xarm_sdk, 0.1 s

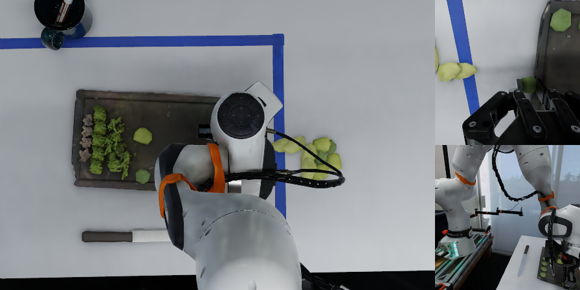R 538 -77 44, 0 2 -100, 18 98 2, 28. Camera 450 -32 1117, 7 -1 -100, -15 -99 0
arm.set_servo_cartesian([537.6, -76.6, 44.3, 179.0, 0.0, 169.5])
arm.set_gripper_position(265)

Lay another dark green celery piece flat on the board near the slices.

arm.set_servo_cartesian([525.9, -32.5, 57.0, 180.1, -0.1, 168.5])
arm.set_gripper_position(2)
